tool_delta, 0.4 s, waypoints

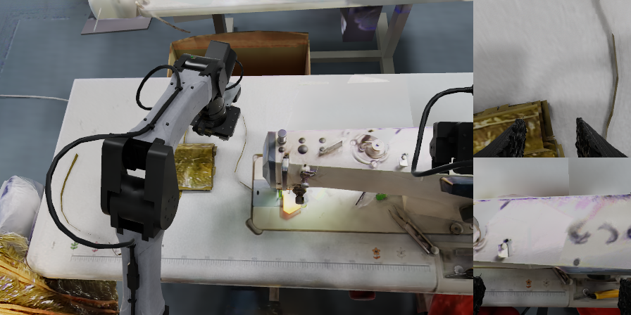R 284 550 260, 3 89 45, 100 1 -7, 94. L -118 807 444, -3 100 6, 95 5 -31, 36. Camera 864, -8 90 43, 100 9 0

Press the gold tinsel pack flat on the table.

R500500500 L478480480495504547500
